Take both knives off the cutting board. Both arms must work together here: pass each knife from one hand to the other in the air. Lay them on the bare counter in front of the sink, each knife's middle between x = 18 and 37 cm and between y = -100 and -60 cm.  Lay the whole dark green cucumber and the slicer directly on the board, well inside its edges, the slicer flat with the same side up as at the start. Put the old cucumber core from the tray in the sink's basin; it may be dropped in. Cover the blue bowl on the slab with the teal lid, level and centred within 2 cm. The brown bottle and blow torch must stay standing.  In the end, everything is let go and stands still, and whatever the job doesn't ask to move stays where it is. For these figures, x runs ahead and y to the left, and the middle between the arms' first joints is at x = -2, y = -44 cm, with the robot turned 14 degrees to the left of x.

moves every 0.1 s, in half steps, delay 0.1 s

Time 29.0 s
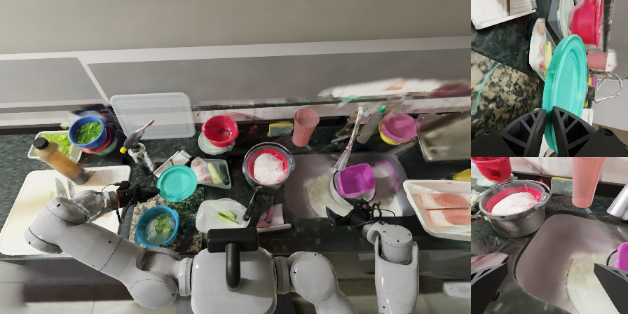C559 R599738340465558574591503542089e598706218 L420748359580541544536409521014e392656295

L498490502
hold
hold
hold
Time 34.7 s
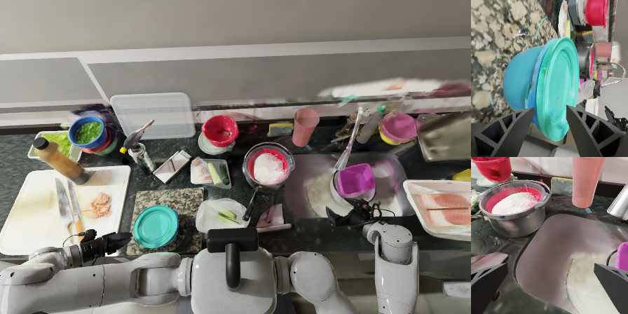C559 R599738340465558574591503542089e598706218 L400749311576545546539411523044e389655257

L492496496e501504480
L490496494e501506476
L486494497
L492496498
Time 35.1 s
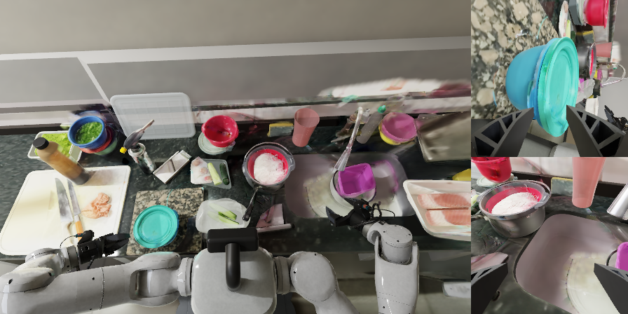C559 R599738340465558574591503542089e598706218 L399748310576546546539411524044e389656255

L496500498
hold
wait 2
R502498500500500498500e500496500
R510492498500500492500e502484498
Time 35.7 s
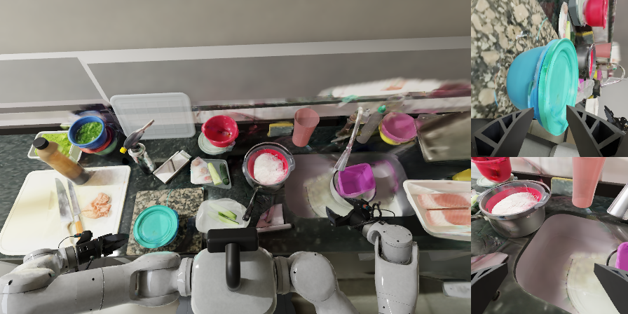C559 R600738340465558574591503541089e598705218 L398748310576546546539411524044e389656255

R518484497499498484500e502466496
R522476495499496476500e504450496
R524468499499494468500e504436496
R522464501498492462500e504422500
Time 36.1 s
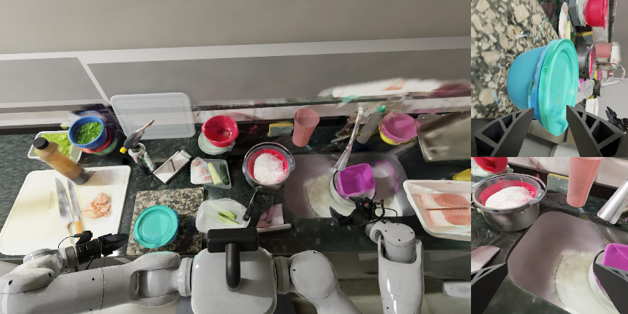C559 R604733339473563573589488543089e598696218 L398748310576546546539411524044e389656255

R514458507496486458500e506412508
R503456514496480456500e505406516
R489456524496476456500e505402526
R473460531496470456500e502400536
